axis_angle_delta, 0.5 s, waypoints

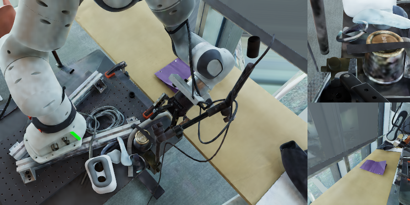R 259 -213 197, -89 2 -46, 2 100 0, 70. Camera 15 -503 990, 32 41 -86, 79 -62 0

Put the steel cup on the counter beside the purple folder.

position: -1.8 -0.1 -2.6; rotation: 0.03 -0.54 0.84 2.5
